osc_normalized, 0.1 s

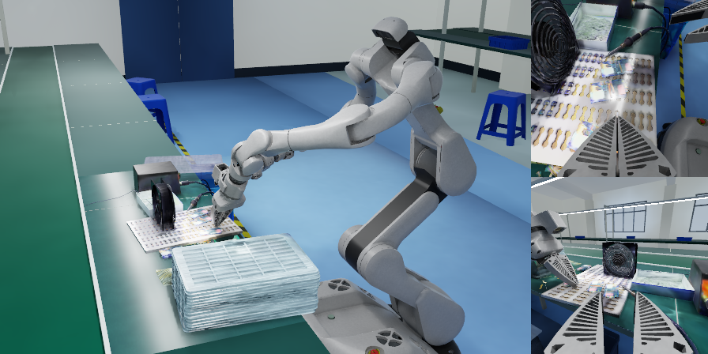R 526 -237 78, 88 42 -21, 43 -90 0, 54. L 611 -31 26, 15 -54 -83, -97 -26 0, 0. Camera 1061 1690 833, -32 -88 -34, -94 34 0

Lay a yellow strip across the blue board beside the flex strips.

[0.000, 0.000, 0.000, 0.000, 0.000, 0.000, 0.10, -0.001, 0.003, 0.012, 0.000, 0.000, 0.000, 1.00]
